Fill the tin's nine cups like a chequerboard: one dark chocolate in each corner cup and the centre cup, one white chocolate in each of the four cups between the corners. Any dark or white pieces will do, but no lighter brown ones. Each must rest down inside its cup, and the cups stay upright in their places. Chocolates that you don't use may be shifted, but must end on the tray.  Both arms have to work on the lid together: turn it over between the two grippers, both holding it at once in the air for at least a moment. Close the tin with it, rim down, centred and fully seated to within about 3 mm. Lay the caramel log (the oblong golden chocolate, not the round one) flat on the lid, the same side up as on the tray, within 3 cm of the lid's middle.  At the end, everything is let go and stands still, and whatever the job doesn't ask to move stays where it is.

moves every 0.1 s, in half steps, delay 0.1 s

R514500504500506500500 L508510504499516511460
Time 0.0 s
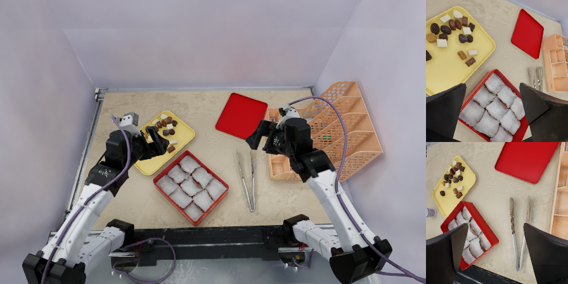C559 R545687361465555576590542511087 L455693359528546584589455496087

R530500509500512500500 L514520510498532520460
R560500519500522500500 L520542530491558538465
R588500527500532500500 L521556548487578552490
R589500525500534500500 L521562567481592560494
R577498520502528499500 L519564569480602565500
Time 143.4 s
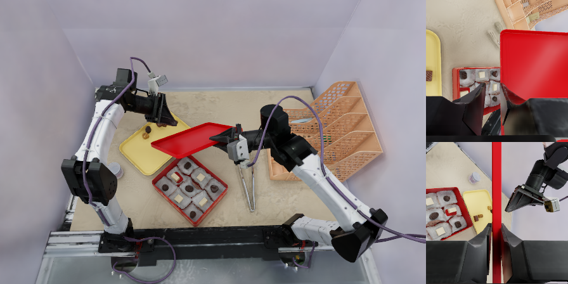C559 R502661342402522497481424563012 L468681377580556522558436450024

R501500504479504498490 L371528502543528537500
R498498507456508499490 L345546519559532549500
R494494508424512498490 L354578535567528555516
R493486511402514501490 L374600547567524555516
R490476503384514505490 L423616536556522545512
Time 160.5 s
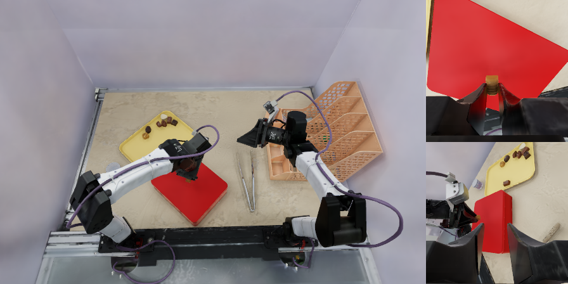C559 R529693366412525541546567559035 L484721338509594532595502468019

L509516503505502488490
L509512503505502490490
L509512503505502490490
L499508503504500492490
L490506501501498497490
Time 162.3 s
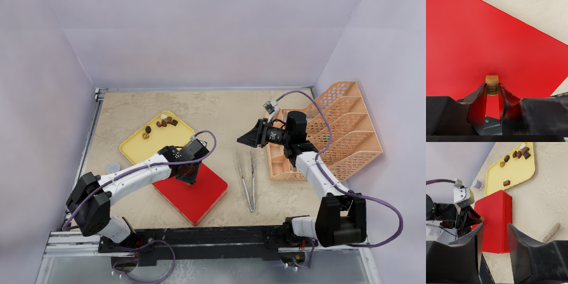C559 R529693366412525541546567559035 L482726337511594534595500469019

hold
hold
hold
hold
hold
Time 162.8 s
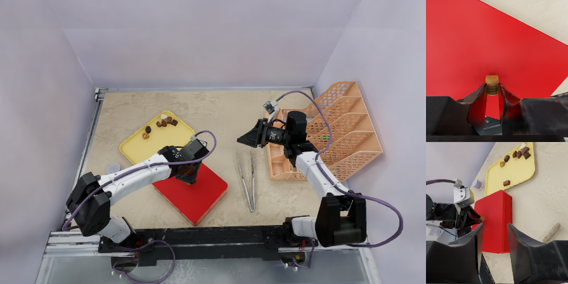C559 R529693366412525541546567559035 L482726337511594533595500468019

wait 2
L502508499
L502514499
L502514499
L499518498
L499518498
L499520498
L500520500
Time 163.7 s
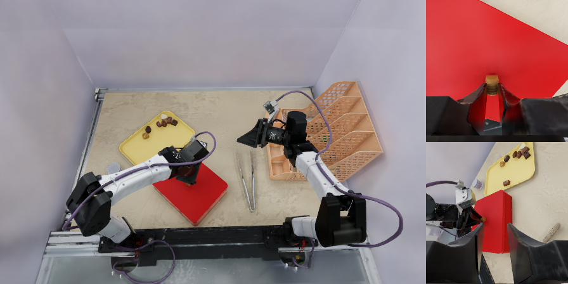C559 R529693366412525541546567559035 L482728337511593534595500468019

L502518499
L500518500
L500514500
L500512500
L500510500
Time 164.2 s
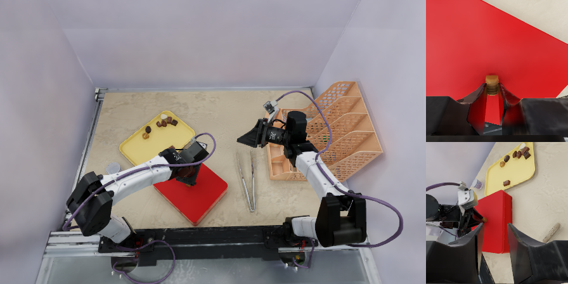C559 R529693366412525541546567559035 L483729337512593534595500468019

L499510498
L499510498
L499508498
L499506498
L500500500500500500490
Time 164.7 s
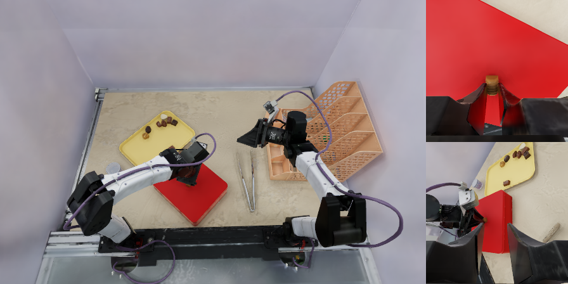C559 R529693366412525541546567559035 L483729337512593534595500468019

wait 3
L500500500500500500518
L500500500500500500518
L500500500500500500516
hold
L500482500
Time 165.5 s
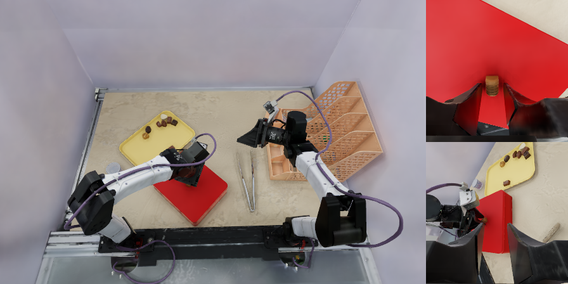C559 R529693366412525541546567559035 L483730337511594533595500468036

L500468500
L497434499500500500525
L497400497500498500525
L470386470499498503517
L434394437
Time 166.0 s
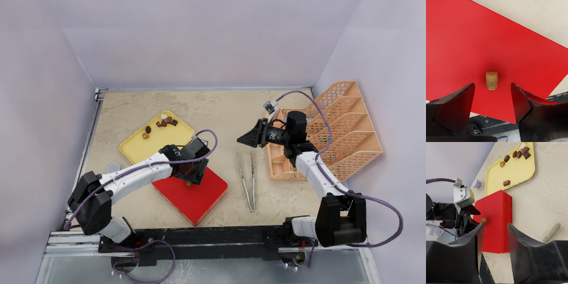C559 R529693366412525541546567559035 L484721339512593534595499468060

L405412408494498508500
L396422400494498508500
L412446412492498509500
L426468424492498509500
L449480443494498508500
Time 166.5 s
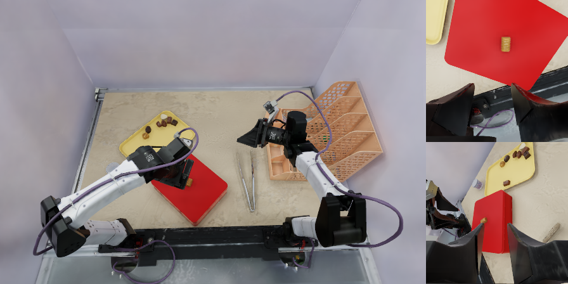C559 R529693366412525541546567559035 L470706326513593535595499468060

L461486456495498506500
L473486468
L480488477
L486492481
L489492485
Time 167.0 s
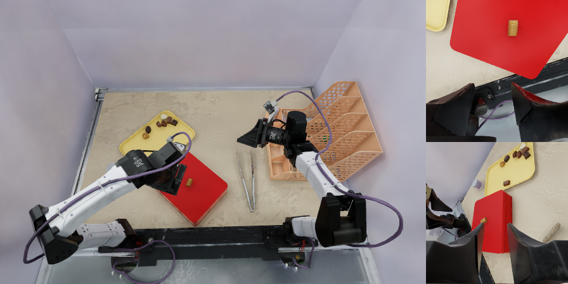C559 R529693366412525541546567559035 L466704322511594533595500468060

L492492488
L492492488
L492492488
L493492492
L494492495
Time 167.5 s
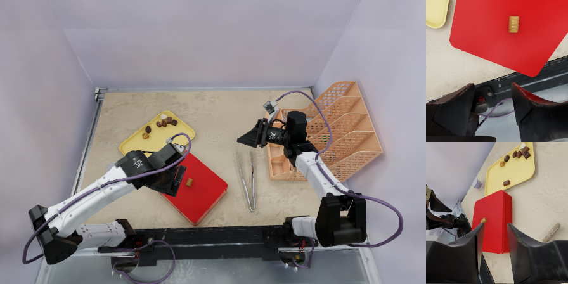C559 R529693366412525541546567559035 L465704320511594532595500468060

L496494501
L499496503
L501496504
L503496503
L503496503
